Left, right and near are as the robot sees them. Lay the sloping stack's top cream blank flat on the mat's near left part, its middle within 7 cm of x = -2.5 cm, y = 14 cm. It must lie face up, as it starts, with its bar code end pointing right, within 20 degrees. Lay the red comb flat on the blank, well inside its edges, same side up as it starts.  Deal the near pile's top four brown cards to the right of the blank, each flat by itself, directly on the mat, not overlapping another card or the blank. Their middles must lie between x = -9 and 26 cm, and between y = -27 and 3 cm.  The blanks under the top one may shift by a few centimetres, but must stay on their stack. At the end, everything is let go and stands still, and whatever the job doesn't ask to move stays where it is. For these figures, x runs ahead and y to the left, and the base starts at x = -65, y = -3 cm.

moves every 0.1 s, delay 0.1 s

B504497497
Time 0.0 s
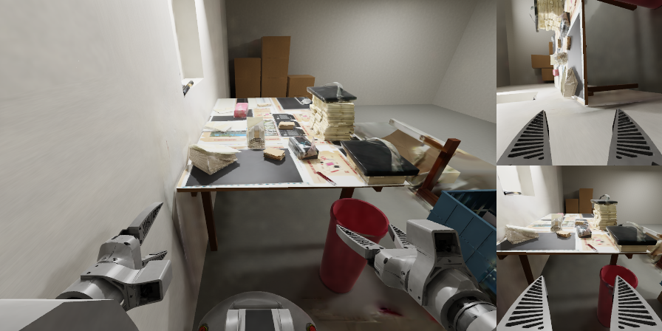C531 R576599342500538593600498501119e616544190 L449597341502536593500593464119e463559178 E500530

B508494499
B512492500
B515489501
B517488501
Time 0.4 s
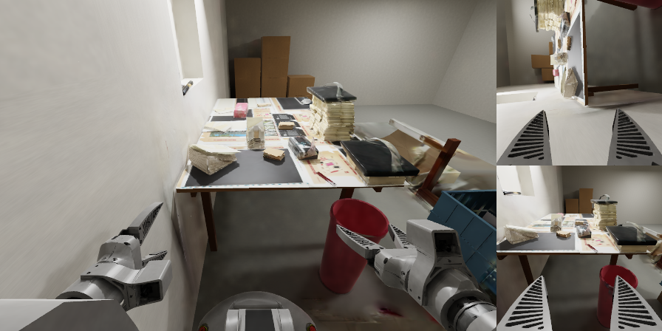C531 R572601340499538593600498501119e612546188 L445599339502536593500593464119e459561175 E500530

B518487501
B518487501
B518486501
B518486501
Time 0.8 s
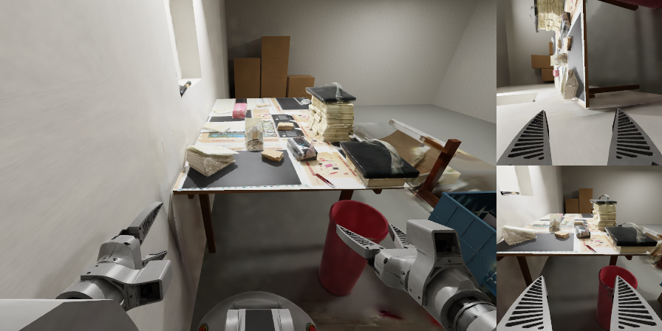C531 R570599340500538593600498501119e609544187 L442598339502536593500593464119e455560176 E500530

B518486501
B518487501
B518487501
B518487501
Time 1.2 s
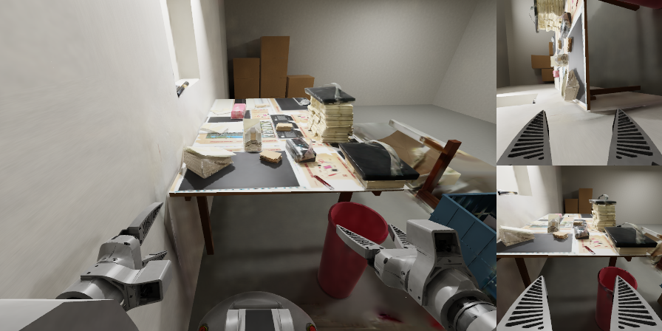C531 R572598339501538593600498500119e610543186 L444597339503536593500593463119e456559175 E500530

B517487501
B517486501
B517486501
B518486502
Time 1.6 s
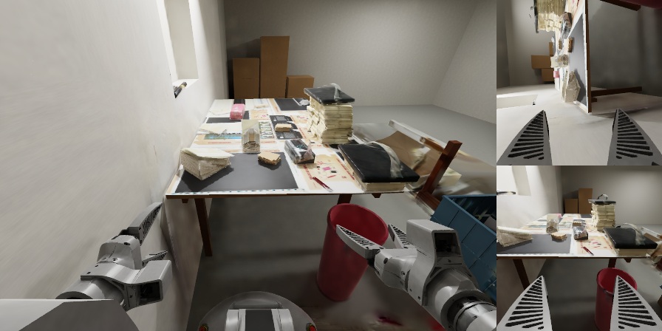C531 R571602341500538593600498501119e610547189 L443601341502537593500593463119e457563177 E500530

B518487502
B518487502
B518487502
B518487501
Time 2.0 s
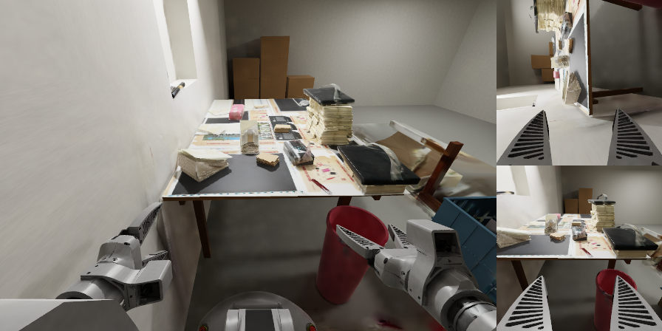C532 R572602337501538593600498500119e608547184 L444601338503537593499593463119e455563175 E500530

B518487501
B518486501
B518486502
B518486502
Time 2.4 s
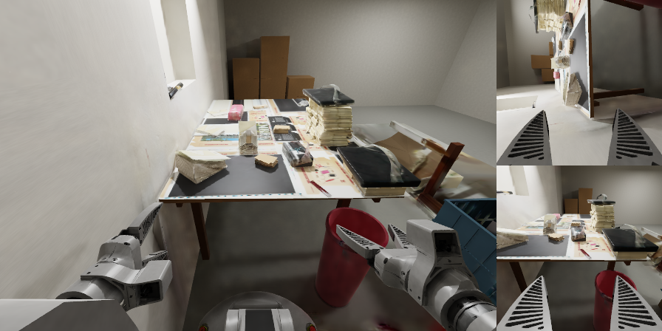C531 R572602340500538593600498500119e610547187 L444600340502537593500593463119e457563176 E500530

B518486502
B518487501
B518487501
B518487501
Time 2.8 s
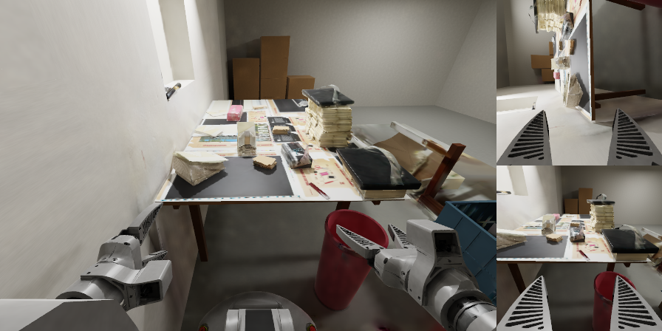C531 R569600336501538593600498500119e606545183 L441599337503537593499593463119e453561173 E500530

B517487502
B517487502
B517487502
B518487501
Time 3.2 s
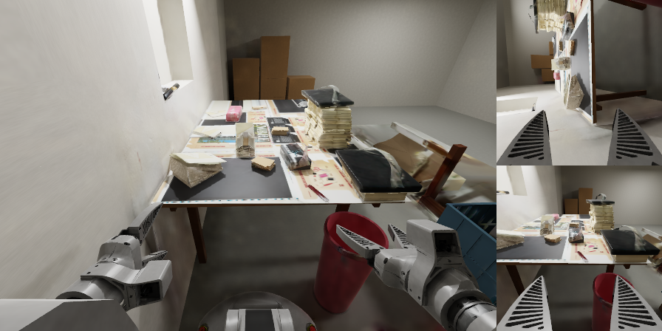C531 R569599337501538593600498500119e606544184 L441597338503537593500593463119e453560175 E500530

B518486501
B518486502
B518486502
B518486502
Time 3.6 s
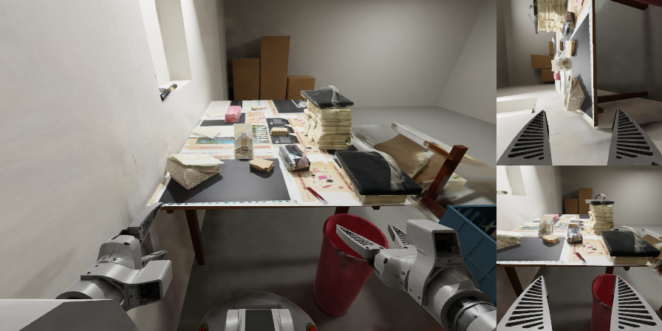C531 R572603338500538593600498500119e610547185 L444601338503537593500593463119e456563175 E500530

B518487502
B518487501
B518487501
B518487501
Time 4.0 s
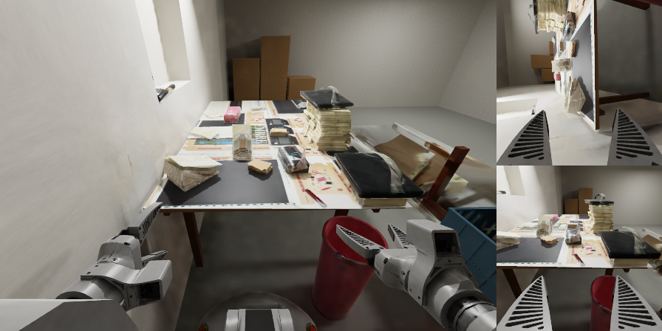C531 R576602337500538593600498500119e615547185 L448601337502537593500593463119e461563174 E500530

B518486502
B517486502
B517486502
B517487502
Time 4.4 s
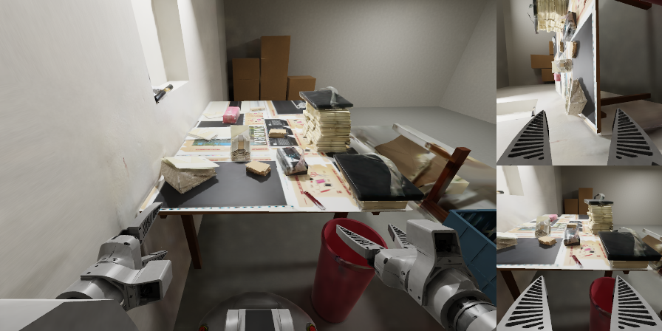C531 R573600341500538593600498501119e612545188 L445598340502537593500593463119e459561176 E500530

B518487501
B518487501
B518487501
B514489501
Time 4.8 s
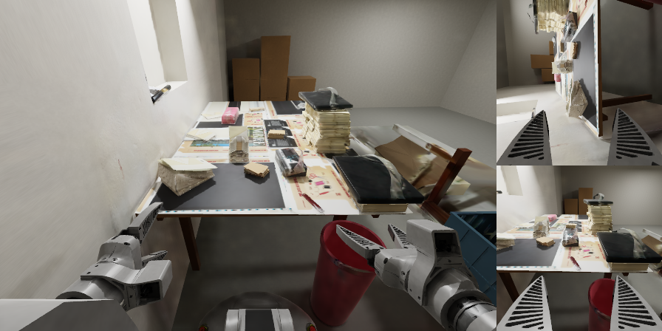C531 R572601340500538593600498501119e611546187 L445600339502537593500593463119e458562176 E500530

B510492501
B506495501
hold
hold
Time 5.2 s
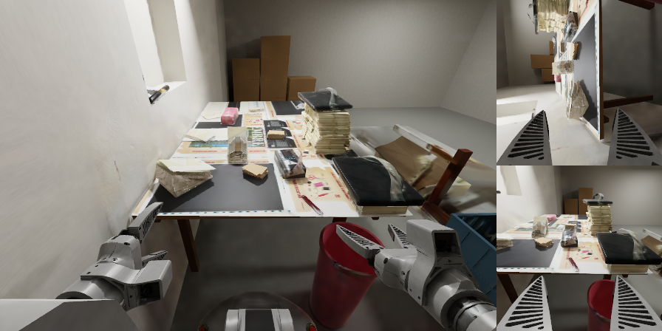C531 R572600340500538593600498501119e611545187 L445599340502537593500593463119e457561177 E500530

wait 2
L501500502e499503501
L502501508501499498500e496509505
L504502517502498496500e491519511
L508505525502498494500e486528518
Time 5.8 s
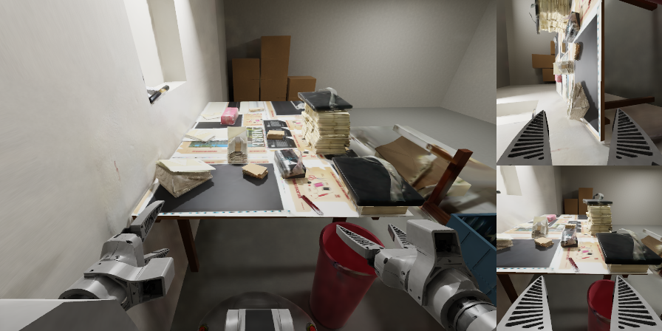C531 R572600340500538593600498501119e611545187 L446599342503535593502593465119e456564178 E500530

L513505533503498493500e482535525
L519506539503499493500e479540533
L526507543502500493500e477543542
L533508547501500493500e474544551
